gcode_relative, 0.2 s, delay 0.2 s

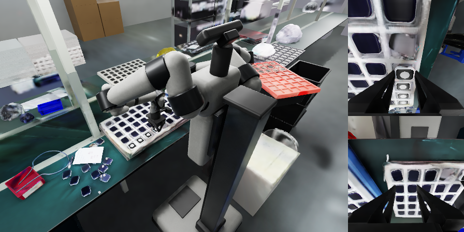R 313 -159 121, 1 0 -100, -1 100 0, 49. L 307 38 66, -1 1 -100, -100 -2 1, 44. Camera -308 476 791, 56 -52 -64, -68 -73 0

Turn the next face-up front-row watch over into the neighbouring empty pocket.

T1 G91 G1 X-2.2 Y-0.8 Z-0.8 A0.0 B-0.2 C-0.1 S50.0
T2 G91 G1 X0.5 Y0.6 Z7.7 A-0.3 B0.2 C-0.2 S58.7
